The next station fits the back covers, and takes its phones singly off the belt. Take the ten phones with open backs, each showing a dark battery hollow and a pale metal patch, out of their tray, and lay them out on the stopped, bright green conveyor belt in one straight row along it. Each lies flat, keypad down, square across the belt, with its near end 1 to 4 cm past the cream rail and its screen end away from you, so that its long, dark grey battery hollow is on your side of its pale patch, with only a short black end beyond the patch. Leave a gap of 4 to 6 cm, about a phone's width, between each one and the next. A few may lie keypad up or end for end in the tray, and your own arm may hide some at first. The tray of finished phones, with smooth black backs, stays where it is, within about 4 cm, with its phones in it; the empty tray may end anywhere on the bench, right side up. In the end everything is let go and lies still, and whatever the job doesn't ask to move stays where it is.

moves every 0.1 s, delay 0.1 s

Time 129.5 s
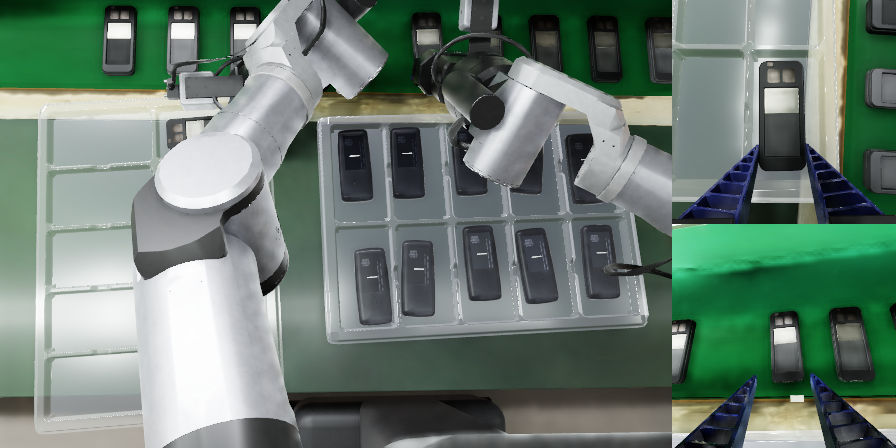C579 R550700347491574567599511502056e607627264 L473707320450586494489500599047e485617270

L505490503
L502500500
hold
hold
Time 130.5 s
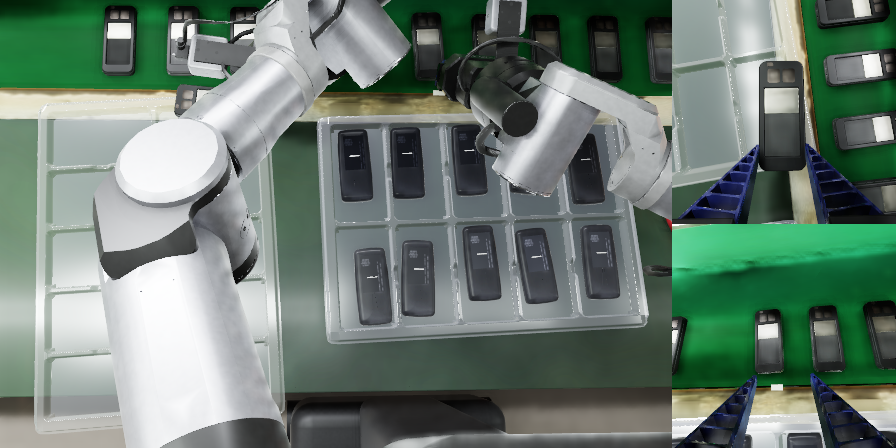C579 R559696343493575566600509501056e617627263 L479699326451587505512501599047e481613271

R525493484500499499500 L528496513501519500490
R527494484 L530498511500520500490
R525494483499500499500 L529498512500520500490
R525495484 L529499511501519500490
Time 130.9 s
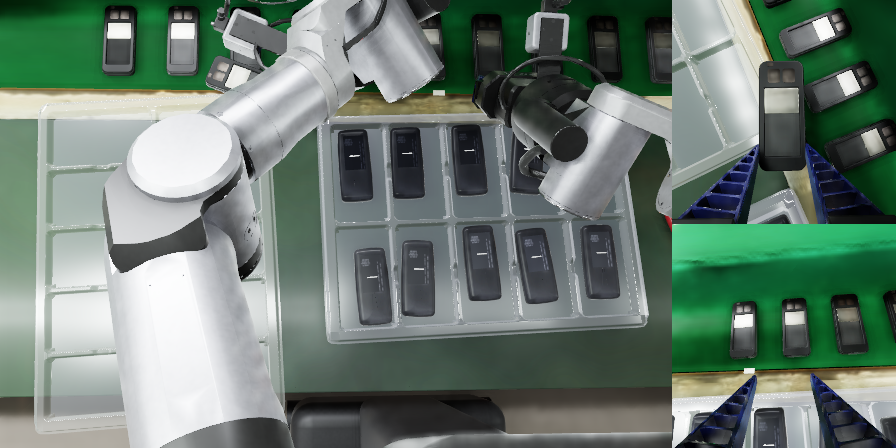C579 R573693335495575566600506501056e631626258 L492698332455587520542501591047e482613272

R523495485499500499500 L529499511501519500490
R521496487e518501486 L530501510500520500490
R516496490e514502487 L529502510500519500490
R513498492500500499500 L529503510501519500490
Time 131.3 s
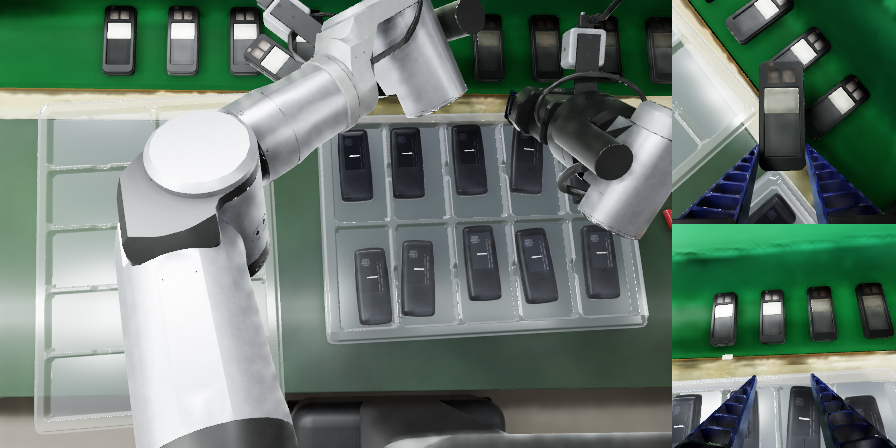C579 R581692330496576565600505501056e638625255 L501698336461587531562500579047e484613272

R511498494 L529503511501519500490
R509498495500499498500 L528504510500519500490
R508498495 L527505511500519500490
R506499496499500499500 L525508511501519501490
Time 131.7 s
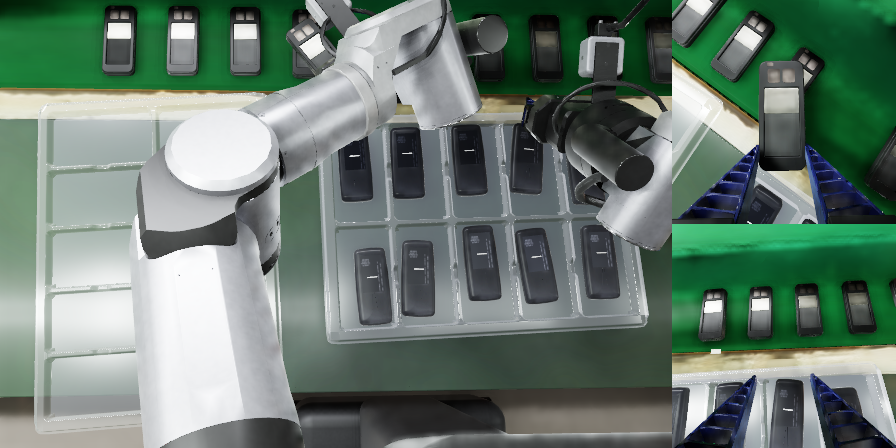C579 R585691328497576565600503501056e642625252 L513700340471587540581500559047e487613272

R506500496 L525509512501519501490e511507497
R506498497500500498500 L522511511500519500490
R507498496 L518513509500517499490
R503499498 L512514508500518500490
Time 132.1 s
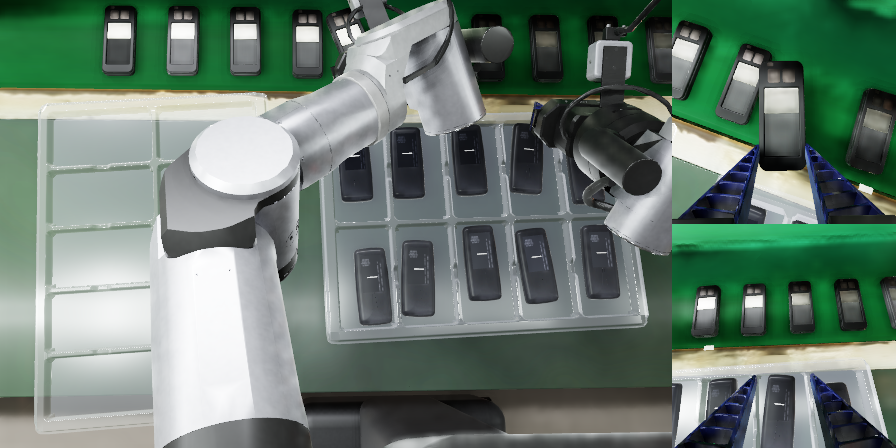C579 R588691326499576565600501501056e644624251 L522703345483586547594500534047e491615272

L509514506500519500490
L504513506500518500490
L500511505500517501490
L499510505500510501490
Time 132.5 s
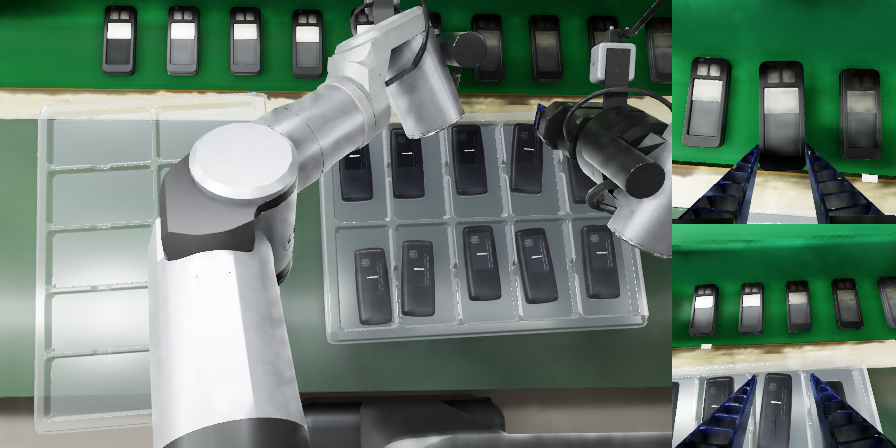C579 R589691326499576565600500501056e644624251 L526709348497587550600500506047e490616271

L498510504
L500509503
L500508502
L501507502
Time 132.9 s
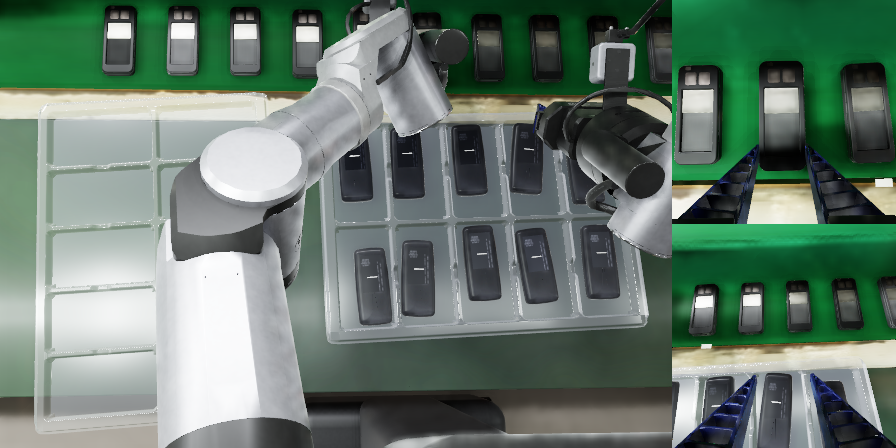C579 R589691326499576564600500501056e644624251 L526712350499586550600500501047e492618270

L501507502
L501507502
L500504502
hold
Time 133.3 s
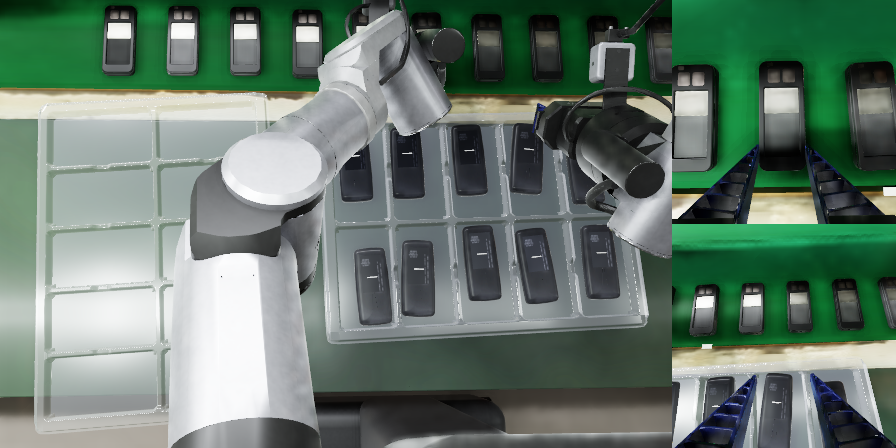C579 R589691326499576565600500501056e644624251 L526715351499587550600501501047e495619270

hold
L502500500
L503500500
L502500500
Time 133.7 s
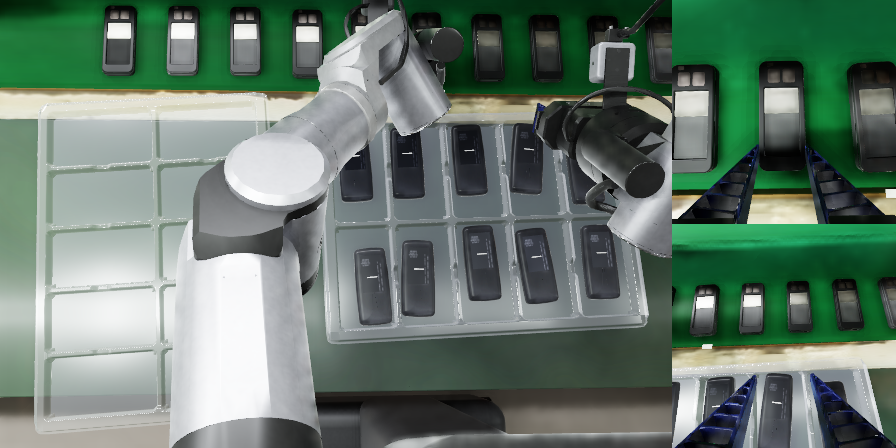C579 R589691326499576565600500501056e644624251 L526715351499587550600500501047e496619270

hold
hold
hold
L500499500500500500517
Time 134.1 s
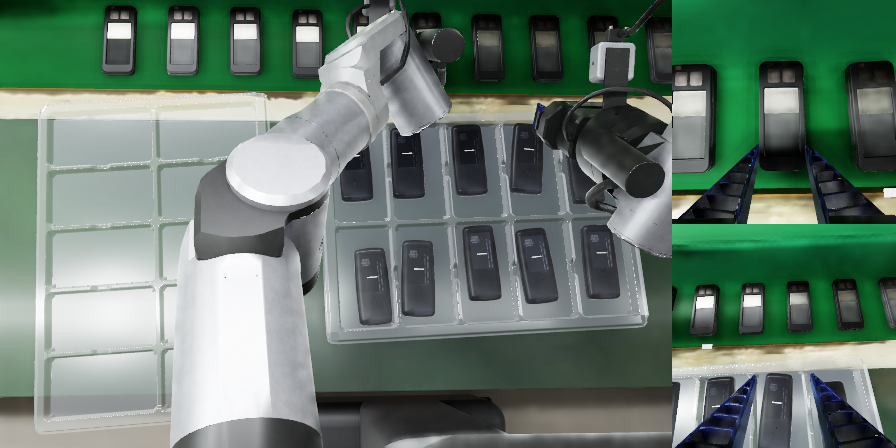C579 R589691326499576565600500501056e644624251 L526715351499587550600500501047e496619270

L500499500500500500517
L499499500500499500512
hold
hold
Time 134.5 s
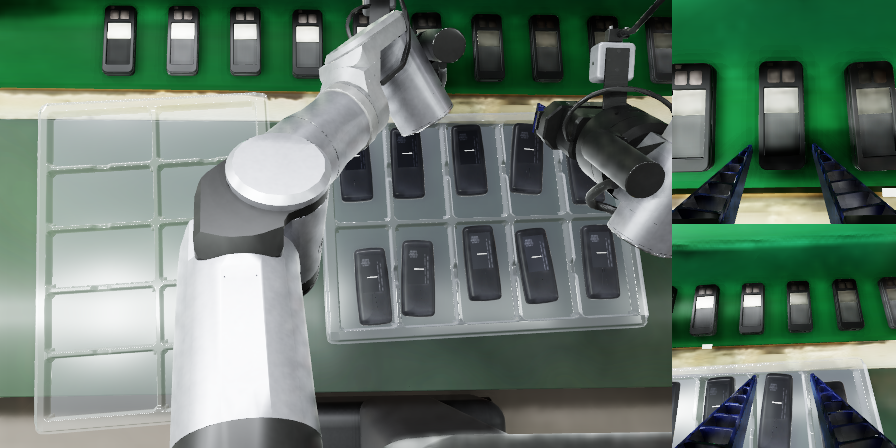C579 R589691326499576565600500501056e644624251 L526715351499587550600500501062e495618270

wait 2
L500480500
L500460500
L503448493
L506448481
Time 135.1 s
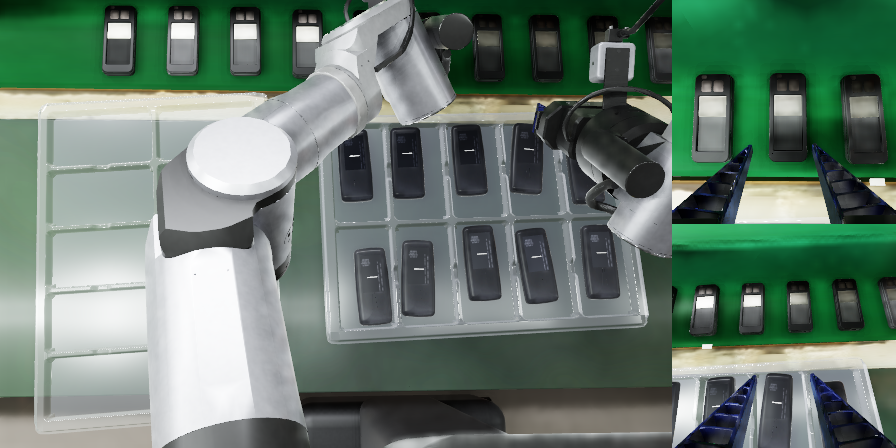C579 R589691326499576565600500501056e644624251 L525704350498587550600501503062e489614272

L506470486
L506491496
L501501499
hold
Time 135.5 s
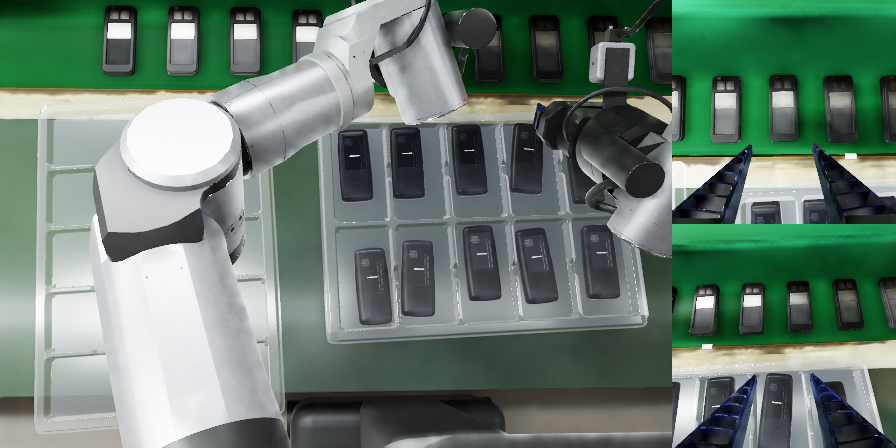C579 R589691326499576565600500501056e644624251 L526694347499586550600500502062e480609273

Le499505498
Le499505498
L501502498
hold
hold
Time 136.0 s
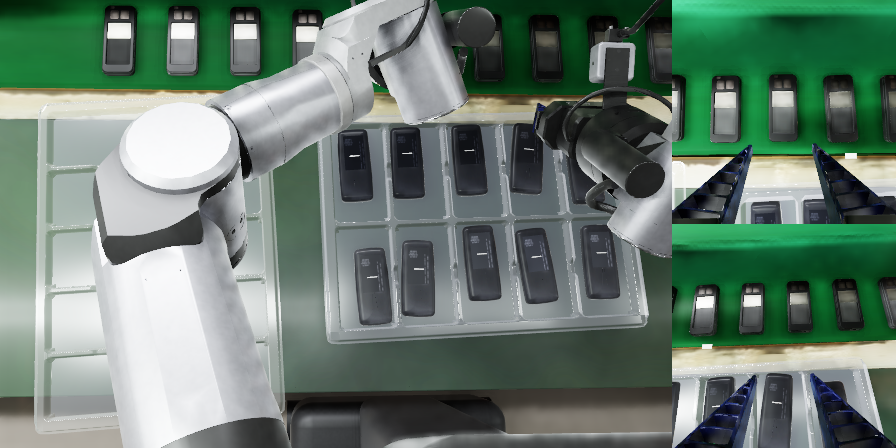C579 R589691326499576565600500501056e644624251 L526694346499587550600500502062e480610273

hold
hold
hold
hold
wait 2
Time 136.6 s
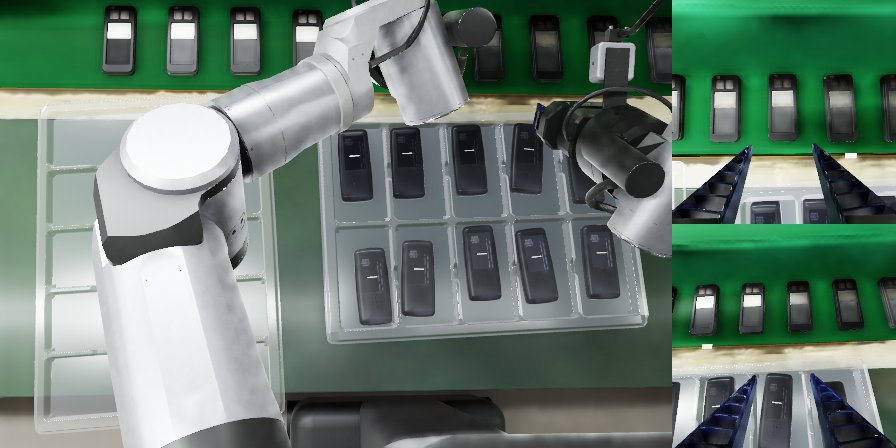C579 R589691326499576565600500501056e644624251 L526694346499587550600500502062e480610273

hold
hold
hold
hold
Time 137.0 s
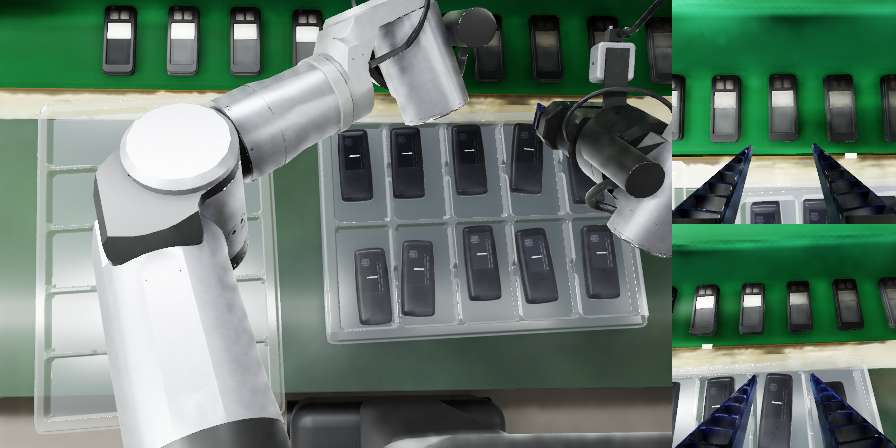C579 R589691326499576565600500501056e644624251 L526694346499587550600500502062e480610273

done
